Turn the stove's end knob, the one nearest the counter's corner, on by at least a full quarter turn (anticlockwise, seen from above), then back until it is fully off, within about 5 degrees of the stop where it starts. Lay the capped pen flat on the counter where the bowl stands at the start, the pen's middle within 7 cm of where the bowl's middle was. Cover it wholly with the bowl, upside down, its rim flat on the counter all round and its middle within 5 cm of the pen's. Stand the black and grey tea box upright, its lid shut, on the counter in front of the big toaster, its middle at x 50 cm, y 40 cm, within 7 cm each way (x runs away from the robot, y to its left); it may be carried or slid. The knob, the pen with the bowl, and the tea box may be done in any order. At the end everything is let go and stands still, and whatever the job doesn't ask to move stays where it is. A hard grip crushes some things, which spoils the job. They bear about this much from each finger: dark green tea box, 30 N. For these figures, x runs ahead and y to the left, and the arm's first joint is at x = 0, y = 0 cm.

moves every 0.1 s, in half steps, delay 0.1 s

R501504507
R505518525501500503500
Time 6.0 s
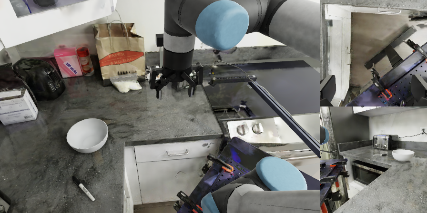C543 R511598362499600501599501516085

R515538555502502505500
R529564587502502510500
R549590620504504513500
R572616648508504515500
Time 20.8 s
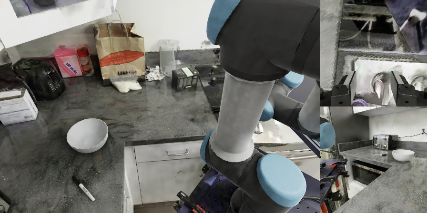C543 R592655408490591540598503517040

R351486597475468501500
R323488598474466498500
R295488597473464495500
R266490591473462491500
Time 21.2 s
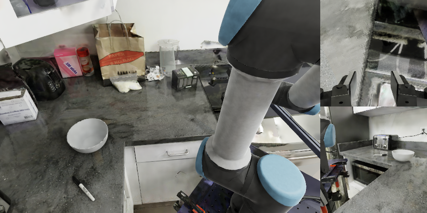C543 R578653418485594531596506528040

R311494565480472492500
R289494556481470488500
R263496540482470486500
R223498526482466482500
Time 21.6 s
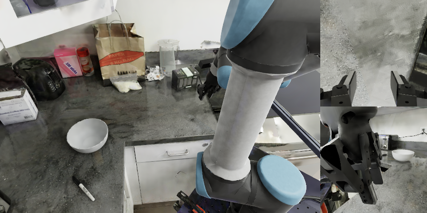C543 R550652429485597519591506542040

R273500516487472486500
R248502496489470483500
R226504473489468481500
R279504471492474485500
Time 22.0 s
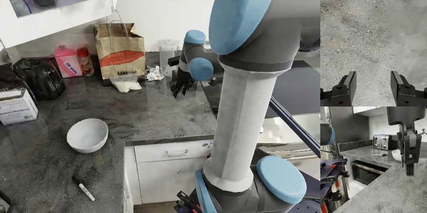C543 R521651432489599511585503553040

R250506448494472481500
R231506420497470480500
R284506429498476483500
R261508401500472482500
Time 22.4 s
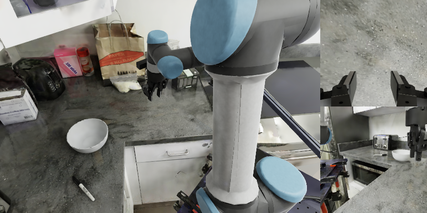C543 R491652427495600507578499562040

R249510375503470481500
R300510395503476486500
R287510368504474484500
R284512346506474485500
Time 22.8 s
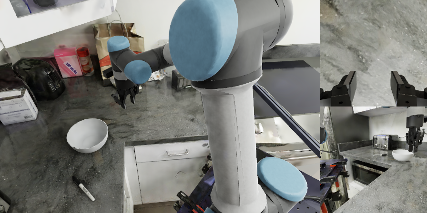C543 R463652415502600508570493571040

R332510373504480488500
R326512352506478488500
R333512340508478488500
R333514326508478488500
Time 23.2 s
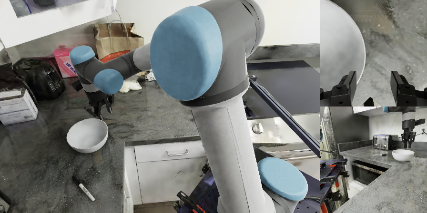C543 R440653399506599510563488577040

R344514323510478489500
R365514334509480491500
R394512360508484493500
R426510394505488494500
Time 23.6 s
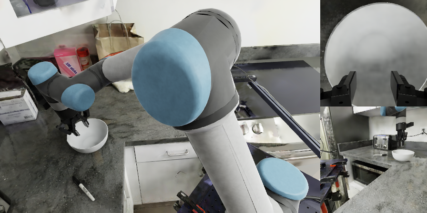C543 R421654379509599515555483582040

R454508431505492496500
R474506459502496496500
R487506477
R495504488
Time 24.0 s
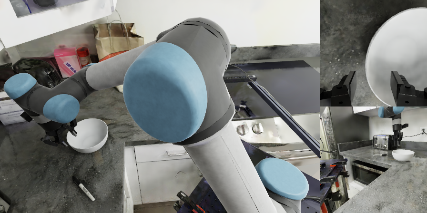C543 R414655369510598517552480583040

R499504493
R500504496
R499504497
hold
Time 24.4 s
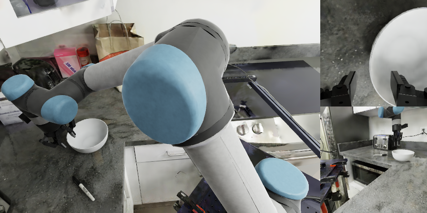C543 R413655368510598517551480584040

hold
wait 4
R501510503
R501522503
R502534505
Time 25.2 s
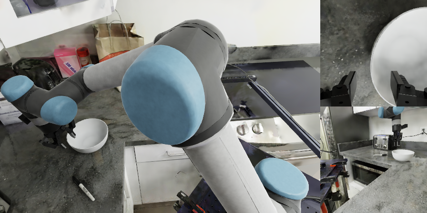C543 R413656368511598517551480584040

R502544505
R502548505
R504550506
R504550506
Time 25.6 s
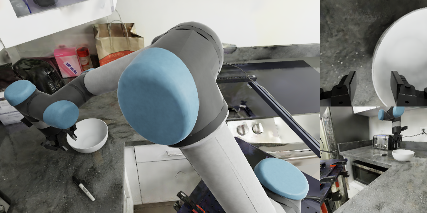C543 R413659368511598517551480584040

R505550507
R504550509
R505542507
R505532507
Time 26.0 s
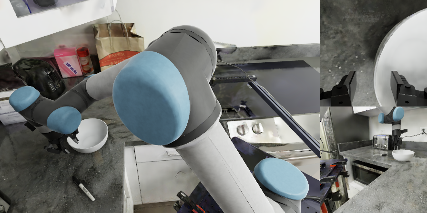C543 R413666369510598517551480584040

R504520505
R504514505
R504508502500500500460
R504506502500500500460
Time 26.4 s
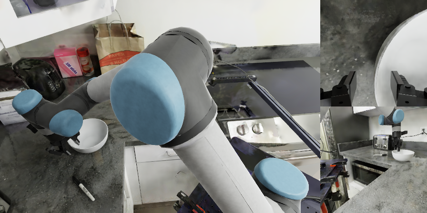C543 R413668369510598517551480584040

R504504502500500500460
R504502502
R502502501500500500475
R502500501500500500491
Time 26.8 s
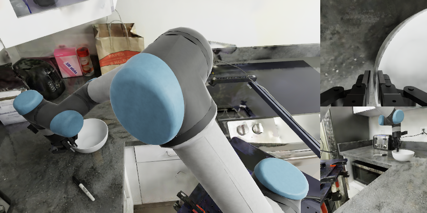C543 R414669369510598517551480584006

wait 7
R495488497
R488478496
R478478491
R468480488
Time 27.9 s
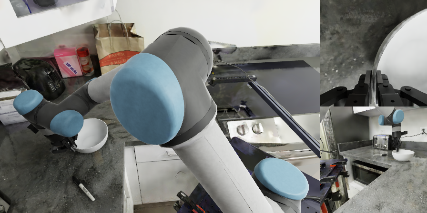C543 R413669369511598517551480584004

R459484483
R454490481
R452492480
R450494479
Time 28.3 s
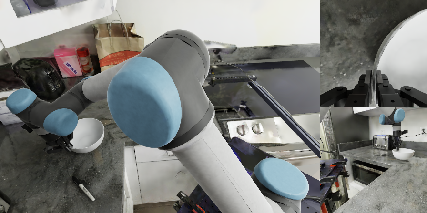C543 R409667368511598517551480584004

R459494483
R457496482
R457496482
R454496481
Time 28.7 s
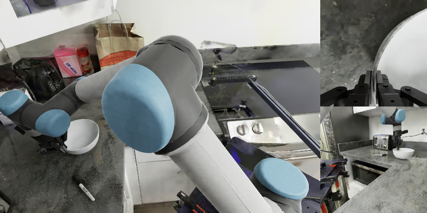C543 R405667366511598517551480584004

R453496478
R451496477
R451496477
R458496481
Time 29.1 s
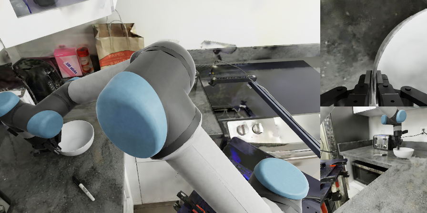C543 R399667365511598517551480584004

R458496481
R458496481
R455496479
R453496478
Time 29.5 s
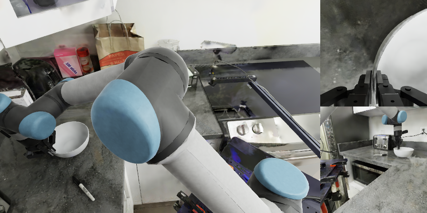C543 R395667363511598517551480584004

R451496477
R451496477
R458496481
R458496481
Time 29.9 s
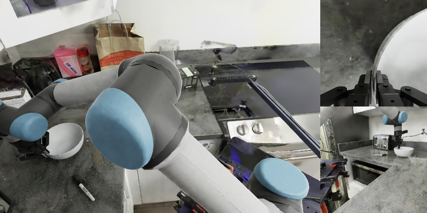C543 R389667361511598517551480583004

R458496481
R455496479
R453496478
R451496477
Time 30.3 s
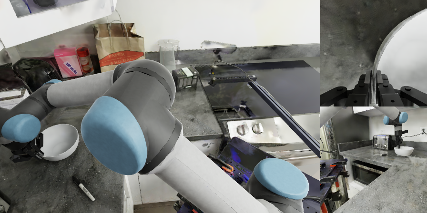C543 R385667359511598517551480583004

R451496477
R459496479
R461502480
R461506480
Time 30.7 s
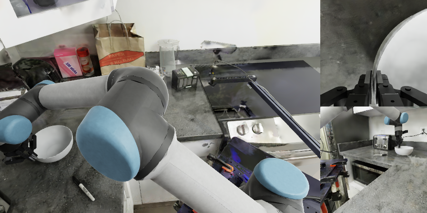C543 R379667357511598517551480583004

R466506483
R474508484
R480510487
R487508491
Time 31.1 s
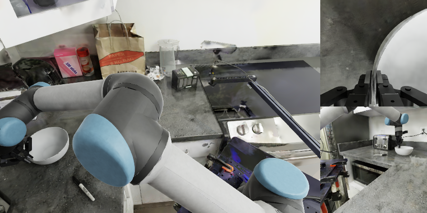C543 R376668356511598517551480583004

R491506491
R493504492
R495502493
R495500493500500500536
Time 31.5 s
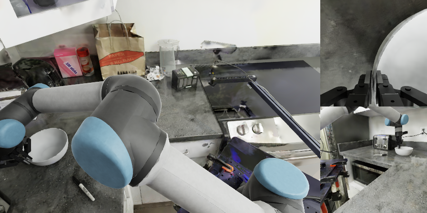C543 R375669355511598517551480583004

R496500494500500500536
R496500494500500500536
R498498495500498500536
R499498497500498500523
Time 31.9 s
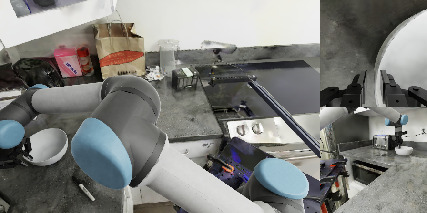C543 R374669355511598517551480583024

R500498500500500500508
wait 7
R497472496
R495446493
R491420486
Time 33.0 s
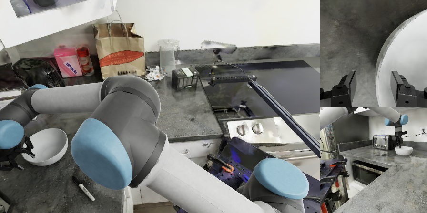C543 R374669354511598517551480584040

R489398483
R490414484
R493434487
R496458491
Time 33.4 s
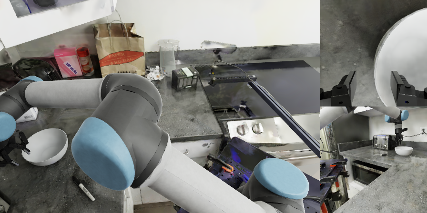C543 R374660353511598517551480583040

R496472494
R496480495
R497486496
R497492496
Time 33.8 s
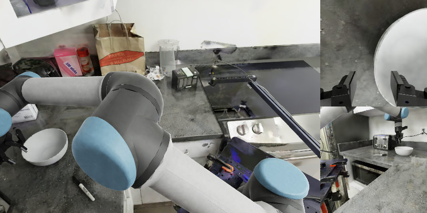C543 R373656353511598517551480583040

hold
hold
hold
R499504502
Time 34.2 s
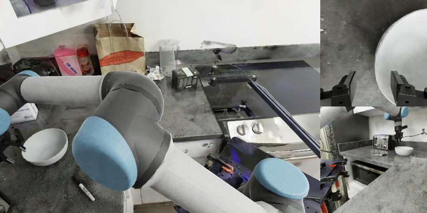C543 R373655352511598517551480584040

R501504503
R501504503
R501504503
R502504501
R502504501
R502504501
R502504501
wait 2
R504502500
R513502497497502501500
R530504495496504503500
R548502489495506506500
R571502485492508507500
R595502477491512509500
